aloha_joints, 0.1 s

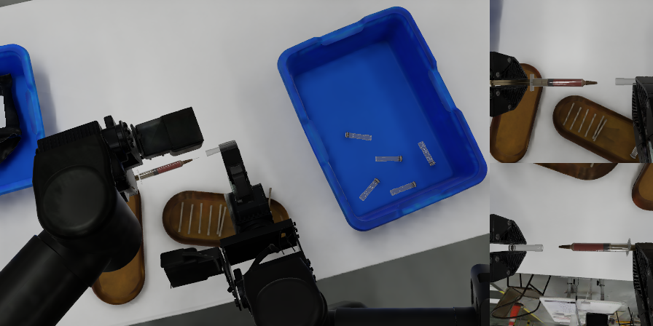R joints -25 -16 81 -87 31 68 -4, 445 -30 125, 83 2 -56, 56 5 83, 8. L joints -41 22 -67 -82 -34 56 -72, 441 128 130, 3 1 -100, -100 -7 -3, 7. Camera 255 -4 1021, 18 -5 -98, -25 -97 0
[-0.718, 0.387, -1.164, -1.436, -0.601, 0.983, -1.265, 0.07, -0.433, -0.278, 1.421, -1.526, 0.537, 1.191, -0.077, 0.08]

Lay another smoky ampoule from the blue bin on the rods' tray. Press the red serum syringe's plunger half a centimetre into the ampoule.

[-0.722, 0.385, -1.165, -1.436, -0.604, 0.986, -1.266, 0.00, -0.436, -0.276, 1.421, -1.523, 0.536, 1.191, -0.076, 0.00]
